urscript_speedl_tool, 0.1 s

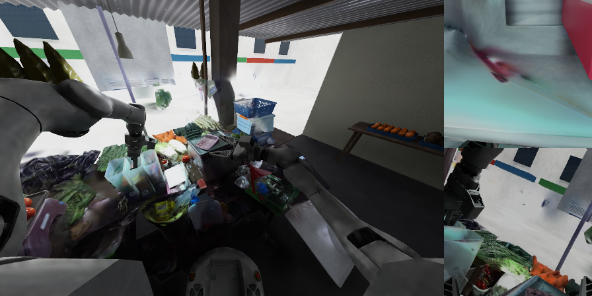R -30 351 561, -88 9 47, 39 -41 82, 104. L -522 511 561, -35 94 -3, 48 15 -87, 40. Base. Camera 722, 0 55 83, 100 0 0

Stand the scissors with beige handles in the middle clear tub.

speedl(in_tool([0.000, 0.000, 0.000, 0.00, 0.00, 0.00]), a=5) # right
rq_move(32) # right
speedl(in_tool([0.003, -0.001, 0.005, 0.00, 0.01, 0.02]), a=5) # left
rq_move(127) # left
set_base([0.000, 0.000, 0.00])
